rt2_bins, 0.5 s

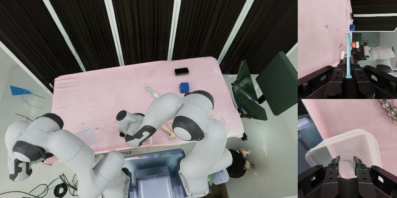R 230 66 39, -18 -25 -95, 94 -33 -9, 26. L 235 513 113, 30 -94 -16, 5 -15 99, 6. Camera -114 18 1243, 48 -3 -88, -11 -99 -2

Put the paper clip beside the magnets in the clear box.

0 128 128 128 128 127 128 133 128 128 128 128 128 128 255
